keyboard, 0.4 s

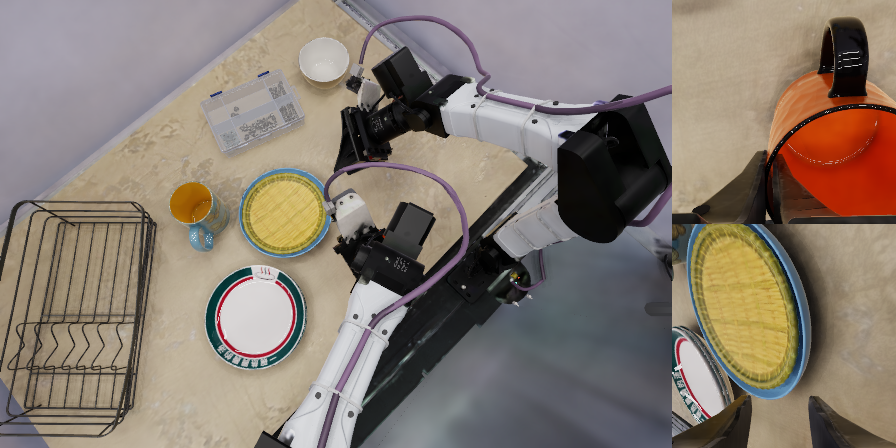R 12 667 280, -73 67 -10, 62 72 31, 35. L 47 692 94, -25 90 35, 83 2 55, 4. Camera 767, -1 97 24, 100 1 0

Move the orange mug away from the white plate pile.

L> x4
